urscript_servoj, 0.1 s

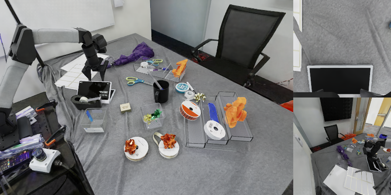R joints 10 137 119 -66 -5 -35, 449 70 91, 9 10 -99, 72 -70 -1, 73. Camera 269 -727 623, 40 63 -67, 81 -58 -6
servoj([0.1772, 2.3844, 2.0770, -1.1563, -0.0884, -0.6167])
rq_move(3)

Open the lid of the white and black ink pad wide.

servoj([0.1168, 2.2344, 1.9433, -1.2395, -0.0497, -0.6874])
rq_move(0)
